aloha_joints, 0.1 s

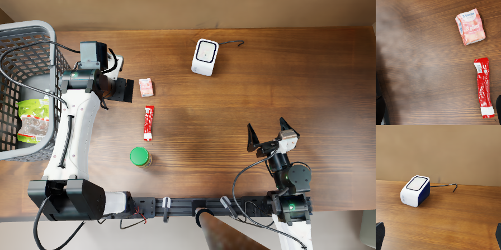R joints 5 2 1 -1 -6 1, 245 -212 192, 98 18 -4, 18 -98 -3, 104. L joints 1 90 84 -61 -4 11, 365 269 211, 40 7 -91, -14 -98 -14, 98. Camera 26 33 893, 30 0 -95, -1 -100 0
[0.011, 1.573, 1.462, -1.066, -0.074, 0.186, 0.94, 0.084, 0.034, 0.020, -0.020, -0.107, 0.025, 1.00]

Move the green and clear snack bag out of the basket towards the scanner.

[0.096, 1.493, 1.581, -1.084, -0.110, 0.276, 0.94, 0.084, 0.034, 0.020, -0.020, -0.107, 0.025, 1.00]
